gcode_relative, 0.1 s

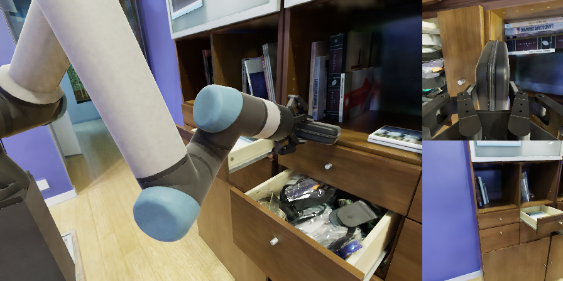R 649 -308 404, 93 1 -38, 38 -1 93, 42. Camera 201 -578 587, 51 78 -37, 82 -57 -9

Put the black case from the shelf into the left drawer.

G91 G1 X-2.9 Y1.7 Z1.9 A0.0 B0.9 C0.0 S1.9
